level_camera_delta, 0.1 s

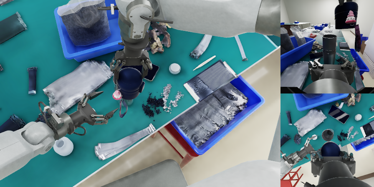R -32 751 362, -10 98 -16, 99 12 12, 75. L -113 930 357, 71 36 61, 66 -2 -76, 89. Camera 1064, 0 92 38, 100 0 0

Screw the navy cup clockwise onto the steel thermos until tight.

R487512496516483491459 L496513502501498503501
